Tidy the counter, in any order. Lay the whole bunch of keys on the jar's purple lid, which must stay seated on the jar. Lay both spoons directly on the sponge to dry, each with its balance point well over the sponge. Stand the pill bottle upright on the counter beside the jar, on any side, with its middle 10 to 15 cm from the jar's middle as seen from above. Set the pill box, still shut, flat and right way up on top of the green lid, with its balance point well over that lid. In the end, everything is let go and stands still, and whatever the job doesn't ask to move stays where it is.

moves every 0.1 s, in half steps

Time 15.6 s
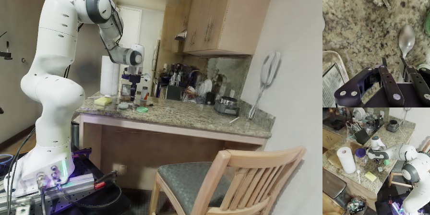C517 R463584531500600501505501400027e422473428

R491504437498496499500
R493536449
R498546471
R503544491
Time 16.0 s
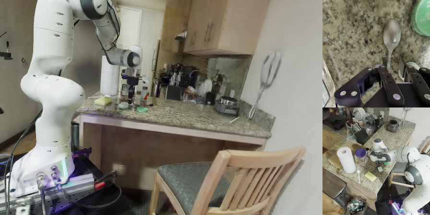C517 R461587523499600499506499400027e420472423

R506532502
R509524510
R510514512
R512508515
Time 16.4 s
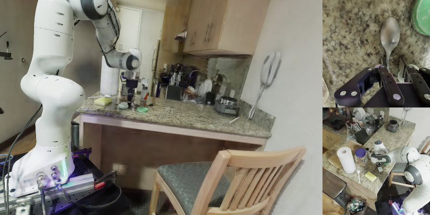C517 R460591522499600499506499400027e420472424

R512504515
R512502515
R512502515
R512502515
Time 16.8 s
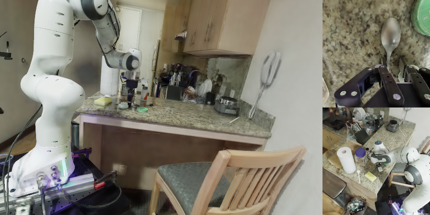C517 R460592522500600499506500400027e421472424

R510502512
R511500510
R509500510
R506500507
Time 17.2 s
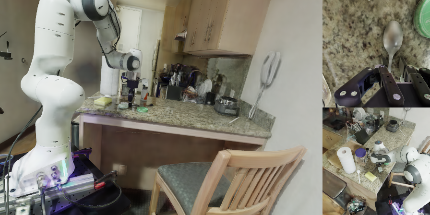C517 R462592523500600500506500400027e421472425

R503500503
hold
hold
hold
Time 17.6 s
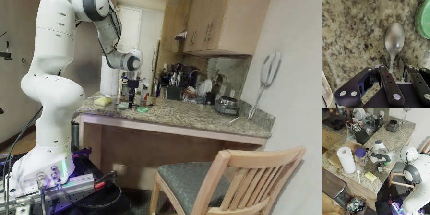C517 R462592524500600500506500400027e421472425

hold
hold
hold
hold
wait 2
